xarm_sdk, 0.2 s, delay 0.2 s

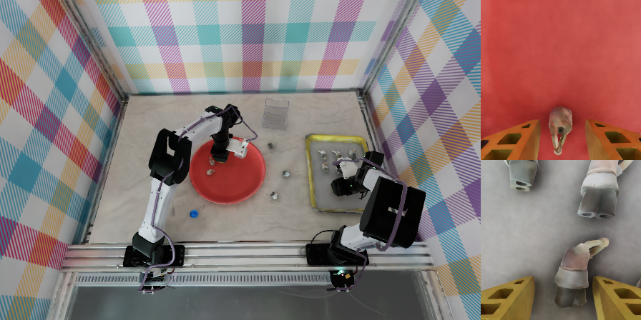R 252 -374 16, 35 11 -93, 29 -96 0, 42. L 393 83 27, -1 1 -100, -97 22 1, 33. Camera -168 -3 946, 50 2 -86, -1 -100 -2
right.set_servo_cartesian([251.9, -373.9, 15.8, -179.8, -21.6, 16.7])
right.set_gripper_position(386)
left.set_servo_cartesian([393.2, 83.2, 26.5, 179.5, 0.2, -102.9])
left.set_gripper_position(303)

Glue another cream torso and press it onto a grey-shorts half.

right.set_servo_cartesian([254.3, -374.3, 17.8, -180.8, -22.6, 17.1])
right.set_gripper_position(396)
left.set_servo_cartesian([394.3, 83.1, 21.6, 179.4, 0.1, -102.3])
left.set_gripper_position(298)
